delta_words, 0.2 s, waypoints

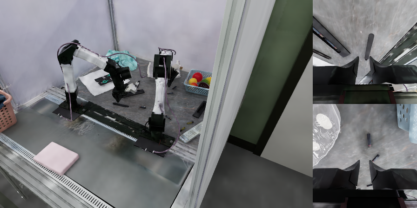R 81 849 1258, 23 96 18, 66 -2 -75, 30. L -248 854 1096, 21 98 2, -16 5 -99, 38. Camera 902, 0 64 77, 100 0 0

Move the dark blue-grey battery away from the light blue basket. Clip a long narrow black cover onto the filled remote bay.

R right 19 up 9 away 18 tipaway 4 ccw 5 tipright 1 open 1 L right 12 up 7 near 6 cw 3 tipleft 3 close 1
